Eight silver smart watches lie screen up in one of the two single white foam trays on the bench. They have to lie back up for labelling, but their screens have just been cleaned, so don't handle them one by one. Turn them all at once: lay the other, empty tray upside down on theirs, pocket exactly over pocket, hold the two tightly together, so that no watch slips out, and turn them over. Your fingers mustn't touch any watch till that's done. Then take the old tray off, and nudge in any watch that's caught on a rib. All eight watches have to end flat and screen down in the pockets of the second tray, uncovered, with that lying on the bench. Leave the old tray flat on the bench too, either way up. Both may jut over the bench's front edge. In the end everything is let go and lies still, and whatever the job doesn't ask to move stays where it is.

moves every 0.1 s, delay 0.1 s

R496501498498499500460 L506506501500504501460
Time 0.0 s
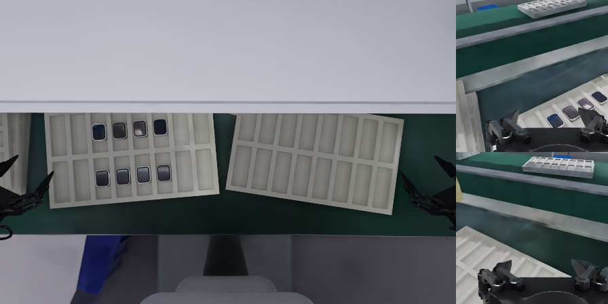C587 R606709257468556576592499539090e574691132 L388709260536556574590499457090e408688134

R492502497496499500460 L512511502499508501460
R484505494491497500460e522478482 L523523503497515502460e472483499
R478506492488496500478e531469478 L530531504497521503472e462478503
R474509488485495499490 L536540503496524503484
R472508489485495500500 L537541503496525503493
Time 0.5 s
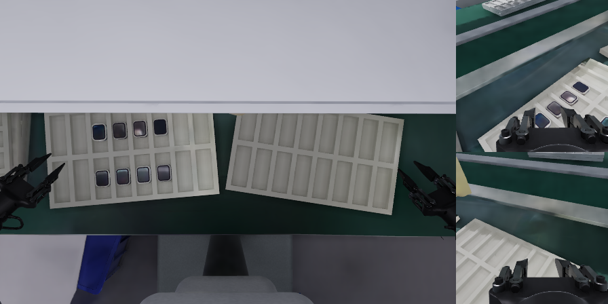C587 R599711254465567565591508541041e585678126 L400720262553560560574503432034e396682138

R472509491487497500500e579385468 L538540505496526503500e458484529
R471520484483498500500e576380483 L538539506496526504500e455481536
R467528485485506501500e548413498 L537541504496525504500
R467530492489513502500 L537541504496525504500
R465530495493518504500 L535538505496524504500e475494554
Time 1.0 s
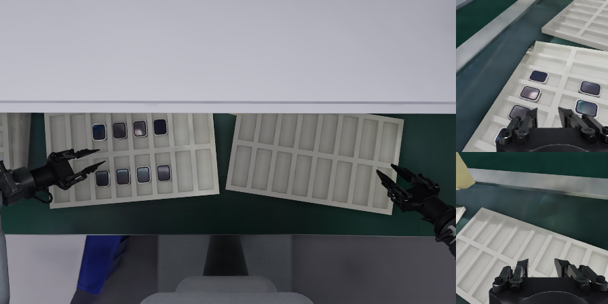C587 R587718253470576557595517527040e606647119 L420739264569567527535502406033e380677156

R467528500496522504500e495513500 L533534506497523503500e481496556
R465527501499521503500 L523527503498517503500
R464526500502519502500 L516520502498512502500
R464527494506514499500e489513495 L508510502499506501500e494495519
R464529487508509497500e491504494 L502504502e489488510
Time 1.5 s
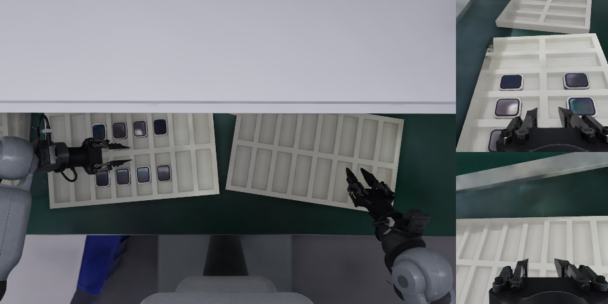C587 R576730254491576565598517494040e602652118 L432750266571570506509500400033e374677174

R464537476507505494500 L497502500
R467539474509505492500
R467538475509504492500
R469537476508504493500 Le492490504
R477528482506503495500e446519478 Le491488505
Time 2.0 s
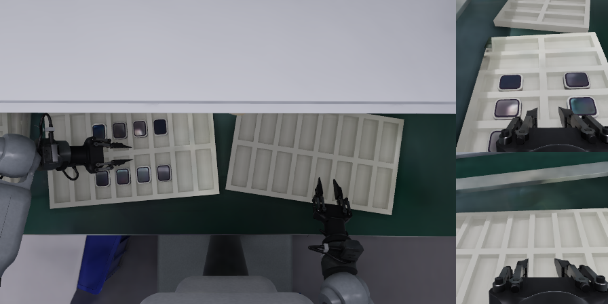C587 R561746245510560579599502486040e591657112 L432750266571570506508500400033e372674176

R483522486503502497500e444513478 L498501499
R495511493501504499500
R499506495
hold
hold
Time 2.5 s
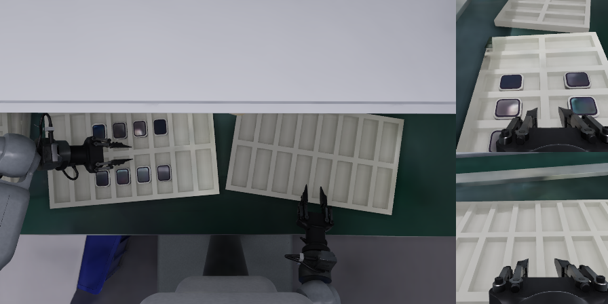C587 R557751242513558581599500484040e577662107 L431750266570571506508500400033e370672177

hold
hold
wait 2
R500504505 L504504501
R501508509 L508509502
R501512515e482517504 L512515502
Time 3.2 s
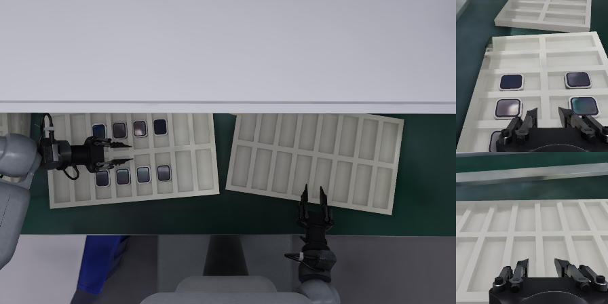C587 R557753243513558581599500484040e576664108 L433752266570571506508500400033e371673178

R501515518e479521505 L513518502
R503514514 L510517501
R502513510 L506515500e503504505
R500510506 L503511501e501501505
R500507505e491507502 L502508500
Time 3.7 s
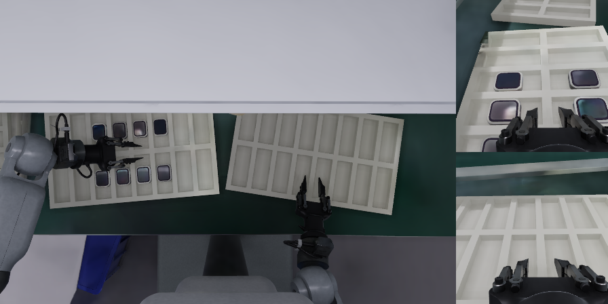C587 R558759248513558581599499484040e571670110 L437759267570571506508500400033e373677179

R499503503501500500460e492504500 L501504500500500500468
R500502501500500500460 L501502499500500500468
R500501501500500500471 L500500500500500500479
R499500501500500501487 L500500499500500500486
R499500501500500501487 L500501499500500500486
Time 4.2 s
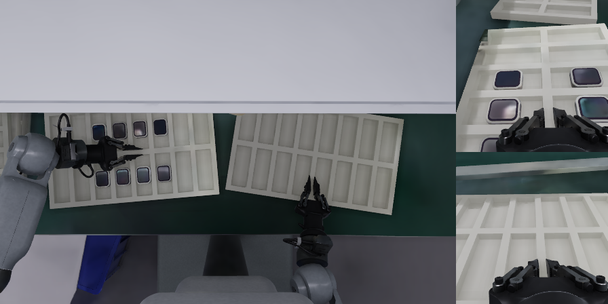C587 R558760249514557581599499484013e569672110 L437760267571571506508500400016e374677180

R499500501500500500487 L501501499500500500486
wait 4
R499493500 L500498499
R500485500 L500496499
R500471500 L500492500
R501463500 L501487501
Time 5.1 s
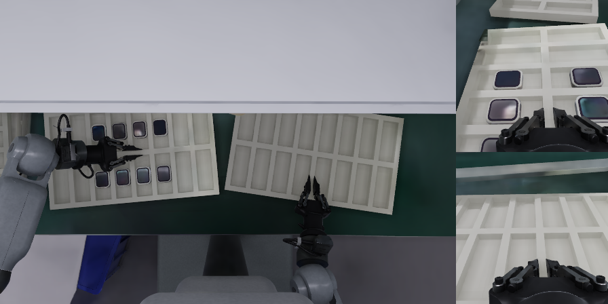C587 R557757249513558580599500484014e569671110 L437760266570571506509500400016e373677179

R501467501 L502486502
R502475500 L502488502
R502486499 L502492501
R502493500 L501493502
R501498500 L502494503
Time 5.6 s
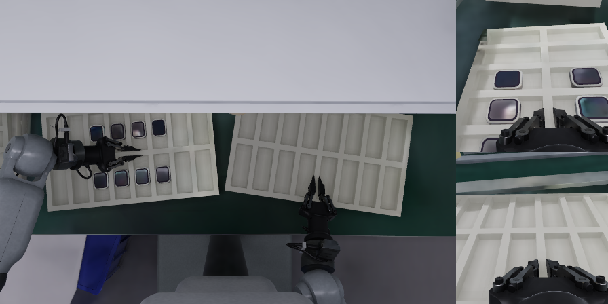C587 R558746249513558581599500484014e570666107 L437757266570571506509500400016e372675179

R501498500 L502495503
R501498500 L502495502
R501498500 L502495502
R501498500 L501496503
L500498502
L500498501
hold
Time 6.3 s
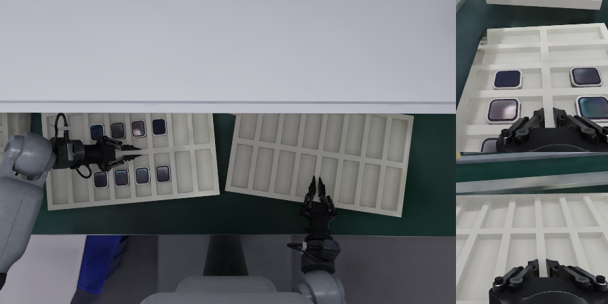C587 R558745249514557581599500484014e571665107 L437756267570571506508500400016e372675178

hold
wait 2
L501501496499496500490
L502501493499492500490
L504501485500485500490
L505500480500479500490
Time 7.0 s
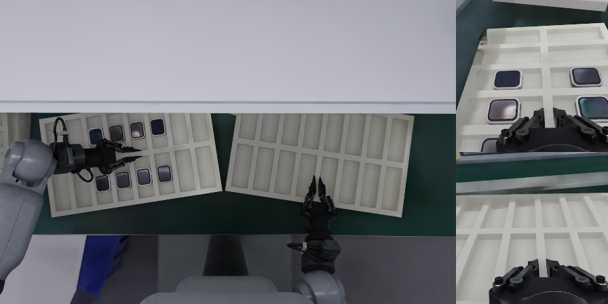C587 R558745249514557581599499484014e571665107 L437756266570571512518500402016e372673174

L507501474499476500490
L508500476500475500490
L507498481500475500490
L506498485500475499490
L504497491500474499490e538510448
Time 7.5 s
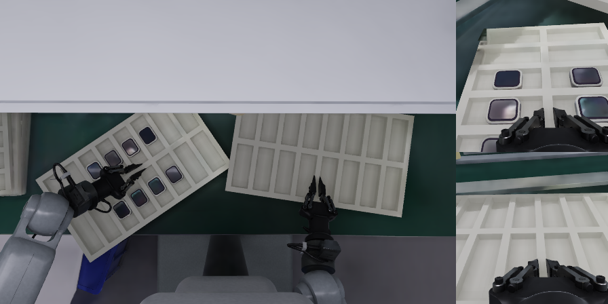C587 R558745249514557581599499484014e571665107 L439757257556571541559500419016e376669148

L504498491500474499490e545513451
L504497493501474500490
L504498492500474500490
L504498493500474500490
L505498493500474500490
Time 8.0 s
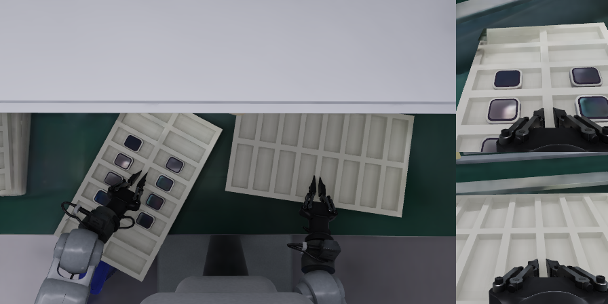C587 R558745249514557581599499484014e571665107 L439757253527572564592500461016e401674125

L506499493500477499490
L506501494500480499490
L503505496500487500490
L504508497500493499490e500500500
L501508499e484499504
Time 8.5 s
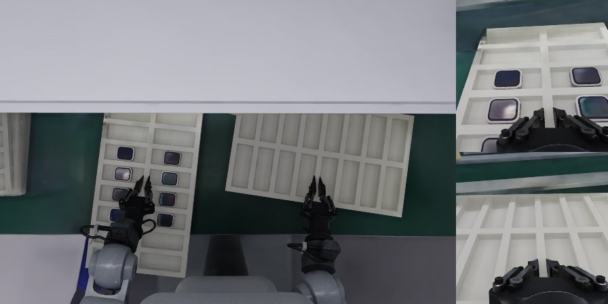C587 R558745249514557581599499484014e571665107 L440758251508571570599499490016e421677116

L502510497
L501505499500501500518
L500503500500500501518e495500502
L500503500500500501515
L502503499500500500505
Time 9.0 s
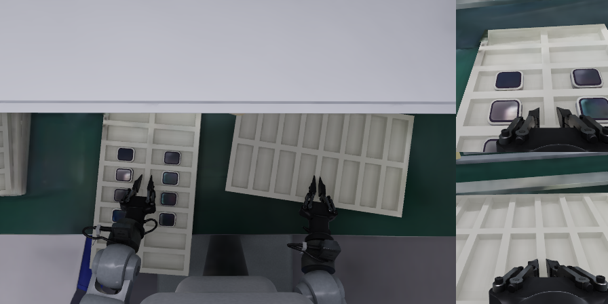C587 R558745249514557581599499484014e571665107 L440759251506571570600500491032e417677118

L501503498
L501504497
L501504497
L500503498
hold
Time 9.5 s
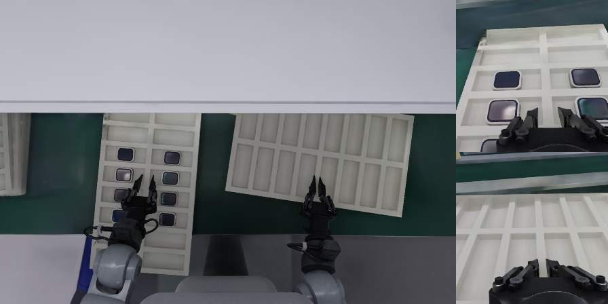C587 R558745249514557581599499484014e571665107 L441760250507571570600500491032e416676117

R496499502500497500490 L499494497
R491498504500495500490 L499487494
R483496506500491500490 L499474491501501501500
R477493509500488500490 L499465489502502502500e483474488
R471490513500484500490 L501465486506505508500e478466486
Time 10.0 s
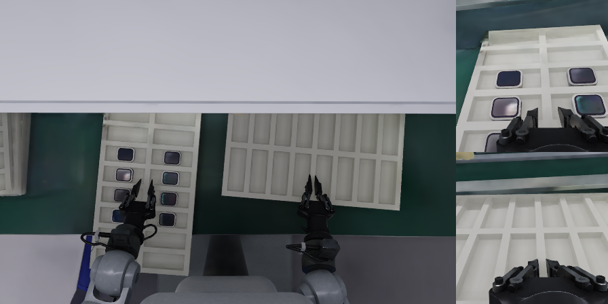C587 R552744251505558581600499495014e575666109 L440753246506571570600501490032e414670114

R466489515500481500490e513507510 L504468484510508512500
R465489516501480500490e509510511 L509477478512512516500
R468490516501482500490 L509482477515514520500
R468493516501482500490 L511488475515515521500
R466493516501481500490e514519523 L509493472513514522500
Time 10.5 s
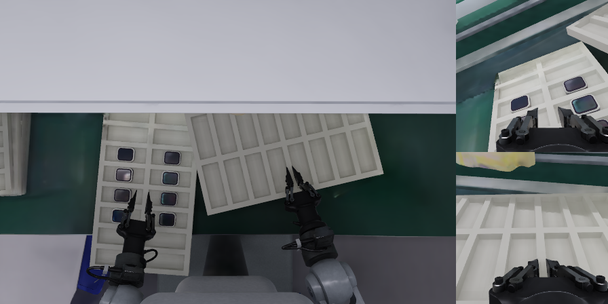C587 R536741257480558579597500525014e582670115 L441740239501554584591534477032e405655109

R465497515501480500490e510522525 L508494474514514522500
R468498517501482500490 L508494475514514522500
R469500517501482499490 L507499478514514522523e498496499
R467499517501481499490 L507502481514514522523e500503501
R467500516500481499490e505528538 L505508484514514522517
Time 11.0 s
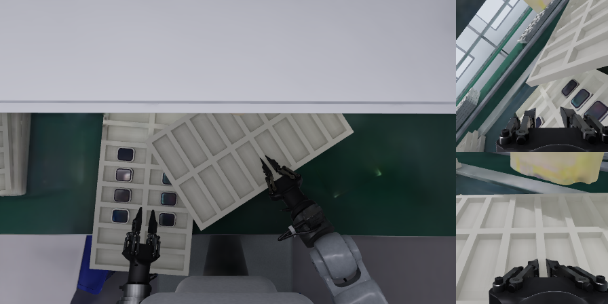C587 R518739263454558568583500556014e590680129 L445735228507529595562574473045e401649108

R467499517501481500490e497529538 L505509488515514522500
R467498519501482501490 L505510489515514523500
R467499518501482500490 L505510489515514523500
R468499518501481499490e493526549 L504510490514513522500
R467499517501481499490e484527548 L504510491513512520500
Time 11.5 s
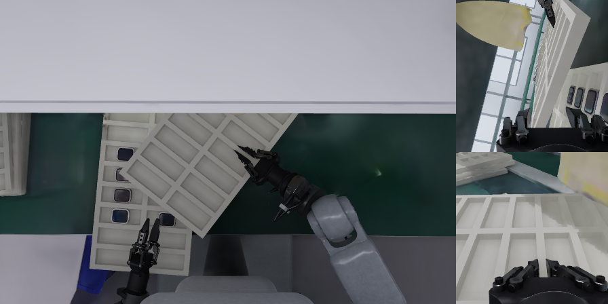C587 R501740269434558548559500581014e593691150 L449737222525507597520597487055e400656112

R470497519501485501490 L503507493510509515500
R473497516501487501490 L501506496507506511500
R480498512500491501490e473518524 L500503498504503505500
R484497510500494501490e474515516
R491497507500497501490
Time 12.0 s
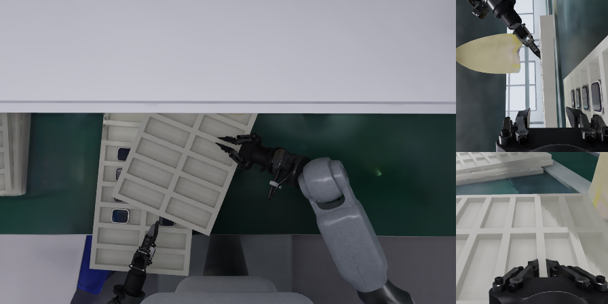C587 R489740274425559530537499593014e585701167 L450740220535500594500600500055e398660116

R496497504
R498499501
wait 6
L501500504
L503500507
L505500513
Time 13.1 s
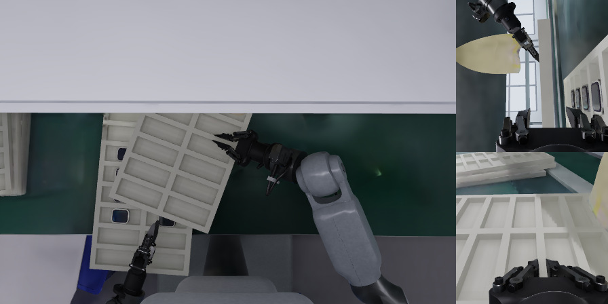C587 R487739275424558530536499593014e582703168 L450740220535500594500600500055e398661116

L507499517
L508496520
L508496519
L507496516
L506497513
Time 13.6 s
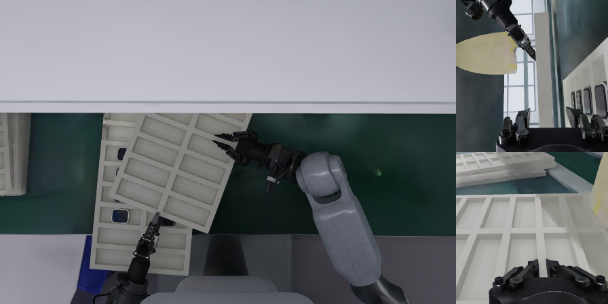C587 R487739275424558530536500593014e582703168 L453741228535501594500600499055e399665118

L504497507500500500460
L503497503500500500460
L502497501500500500460
L501498500500500500475
L501498500500500500482
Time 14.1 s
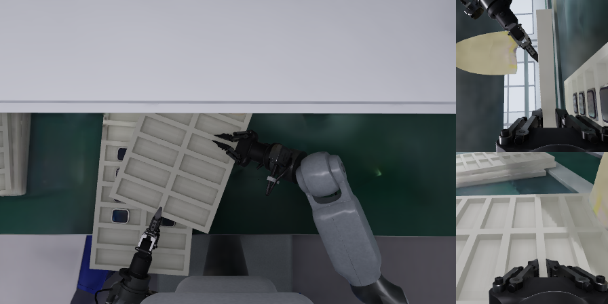C587 R487740275424558530536500593014e582703168 L454740230535501594500600500020e399666118

L501498500500500500482
L501499500500500500482
hold
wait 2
R500500500500500500527
R500500500500500500527
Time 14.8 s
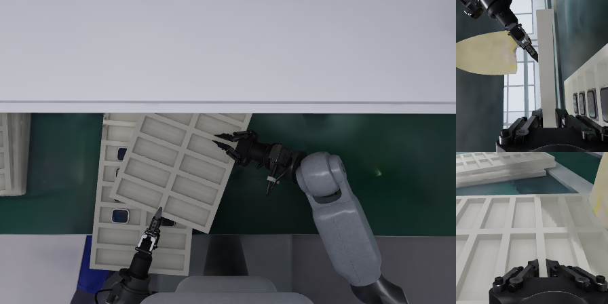C587 R487739275424558530536500593015e582703168 L454740230535501594499600499020e399665118

R505495499500500500523e485505491
R510491497500500500508e482505487
R518484491
R525483484500499500500
R531490470500495499540e510490474 L496499502500498499490
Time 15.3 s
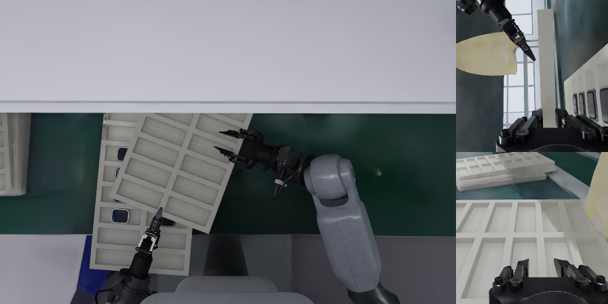C587 R492734273423557529535500594039e579703163 L454740230535501593499600499020e399665118

R534498461500492499540e513486469 L492500504500497498490
R534507451499491499535 L482501508500494497490
R535513445499489499517 L474502511499491497490
R534516444498488498507 L469501513498489495490
R533516447498489498500e540462474 L467499514497488493490
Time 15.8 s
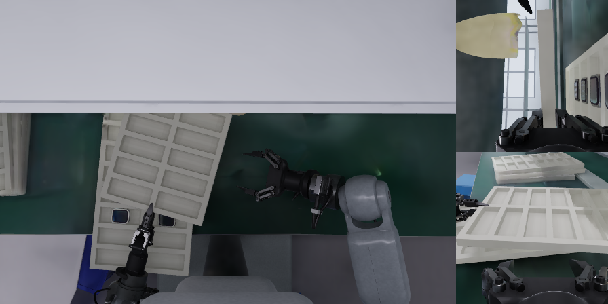C587 R506733251419556516519499598083e588694150 L446740233525500597505600498020e401666117

R525512460499492498500e539464483 L468490515497489490490
R521513469498494497500 L469483516498490487490
R511507483499497498500 L470474516498492483490
R506505493e517486501 L471467517497493480490
R503503498e518487505 L474458517497495477490
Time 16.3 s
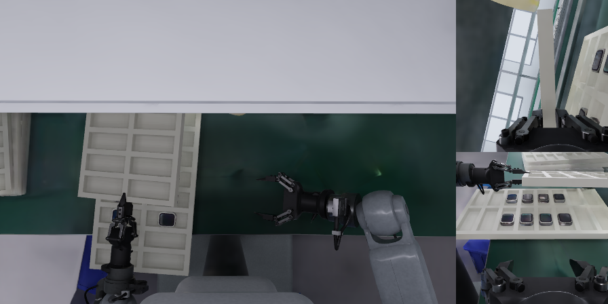C587 R514736237418557508508499600084e599683143 L430734241508503600531595495020e401661115

R503503496 L476453518498495475490
R502503497 L478451517498496473490
R501502498 L480450516497497471490
Re509493503 L483452514496498470490
Re510493504 L486453512497499469490e483456501
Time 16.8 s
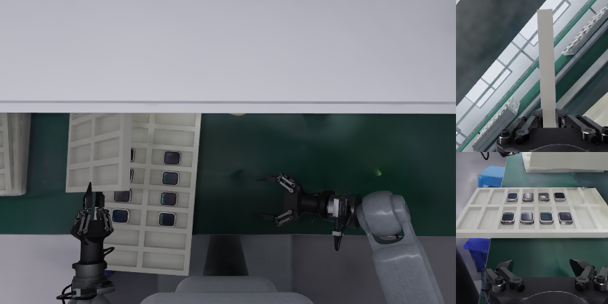C587 R514737237418557507508499600084e603680144 L417713248501509600574567493020e392644113

R502501498 L489459509497499469490e486457502
L490464506496499470490
L495473502496499470490
L498479498497499470490
L501489492498498470490e506479495
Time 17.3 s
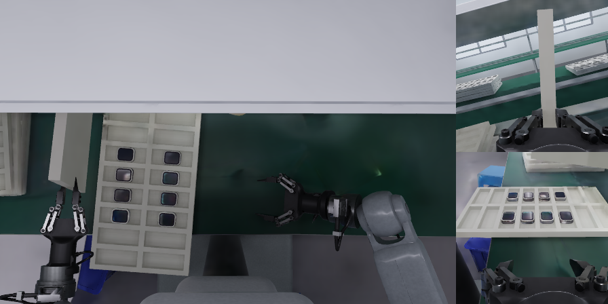C587 R515737236419558507508499600084e605679144 L412696251504516599599508494020e384623116

L504496488498498471490e515490488
L505505482500496471490
L508512478501496471490
L510525470499496471490e514510488
Re504497503 L512529467499497472490e525517480
